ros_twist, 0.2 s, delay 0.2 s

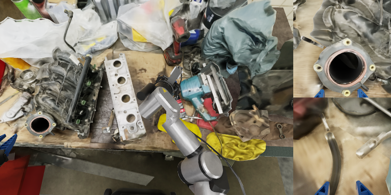R 665 -146 27, 69 -34 -64, -51 -86 -9, 26. L 326 391 264, 71 5 -70, 7 -100 0, 30. Camera 291 -34 756, 35 2 -94, 5 -100 0

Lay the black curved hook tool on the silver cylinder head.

right_twist: {linear: {x: 0.015, y: 0.007, z: -0.005}, angular: {x: 0.00, y: 0.00, z: 0.00}}
right_gripper: {position: 0.025}
left_twist: {linear: {x: 0.000, y: 0.000, z: 0.000}, angular: {x: 0.00, y: 0.00, z: 0.00}}
left_gripper: {position: 0.030}
